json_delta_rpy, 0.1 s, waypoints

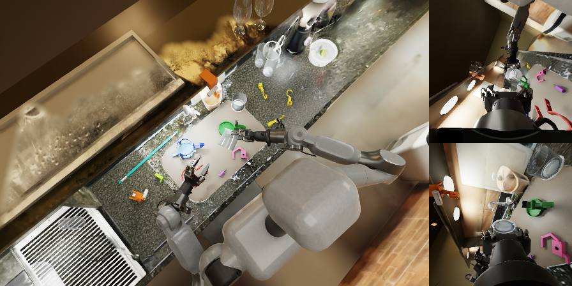R 378 -154 174, 69 64 -34, -18 -30 -93, 75. L 349 21 209, 35 -94 -2, -44 -14 -89, 89. Camera 132 133 1272, 23 -18 -96, -62 -79 0

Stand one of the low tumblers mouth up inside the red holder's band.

{"right": {"position": {"x": 4.7, "y": 6.9, "z": 5.4}, "rotation": {"roll": 3.3, "pitch": 2.0, "yaw": -0.1}, "grip": 0.39}, "left": {"position": {"x": 3.1, "y": -21.5, "z": -0.2}, "rotation": {"roll": 0.5, "pitch": -1.1, "yaw": -1.3}}}
